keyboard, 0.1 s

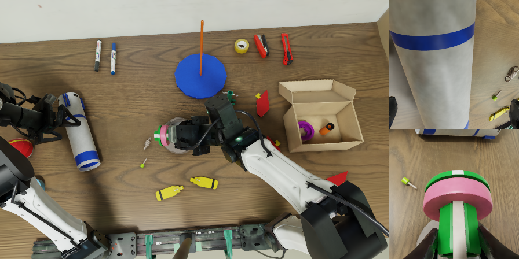R -53 690 234, -79 58 18, -5 -37 93, 30. L -401 747 269, 53 84 4, 80 -52 29, 89. Camera 835, 0 94 34, 100 0 0

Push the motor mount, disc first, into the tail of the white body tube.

R> x30 L> d2 f2 w3 k1 j4 z3
